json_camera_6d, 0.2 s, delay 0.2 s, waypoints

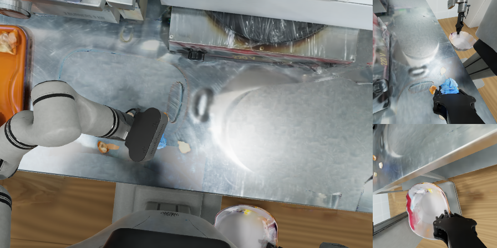R 250 363 879, -52 -17 84, 80 24 55, 4. L -80 27 733, 34 15 93, -41 91 0, 38. Camera 808, 4 2 -100
{"right": {"position": [0.250, 0.363, 0.879], "rotation": [0.297, -0.955, -0.011, 0.800, 0.242, 0.550], "gripper": 0.004}, "left": {"position": [-0.080, 0.027, 0.733], "rotation": [0.847, 0.385, -0.366, -0.413, 0.911, 0.004], "gripper": 0.038}}

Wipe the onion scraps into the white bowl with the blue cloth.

{"right": {"position": [0.247, 0.359, 0.886], "rotation": [0.299, -0.954, -0.018, 0.797, 0.239, 0.555], "gripper": 0.000}, "left": {"position": [-0.073, 0.032, 0.733], "rotation": [0.849, 0.381, -0.366, -0.408, 0.913, 0.004], "gripper": 0.000}}
